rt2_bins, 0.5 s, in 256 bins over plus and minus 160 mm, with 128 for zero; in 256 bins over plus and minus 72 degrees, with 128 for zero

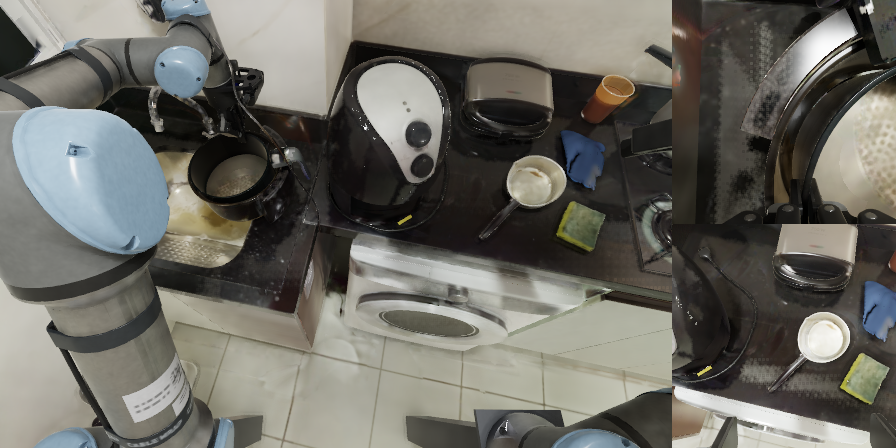R 372 -403 426, 47 1 -88, 2 -100 0, 88. L 678 229 91, -9 -10 -99, -98 16 7, 8. Camera 89 -4 773, 45 0 -89, 0 -100 0

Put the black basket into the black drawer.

0 128 128 128 128 128 128 0 127 128 123 128 128 128 254
